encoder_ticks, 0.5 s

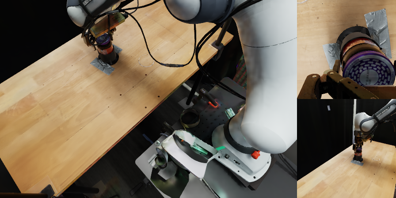R joints 8 37 2 -94 -1 131 11, 670 117 97, -2 0 -100, 1 100 0, 88. Camera 61 362 770, 34 -29 -89, -65 -76 0
2140,2470,2071,974,2032,3538,2171,88

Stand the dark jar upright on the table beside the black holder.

2138,2459,2069,947,2032,3568,2166,88
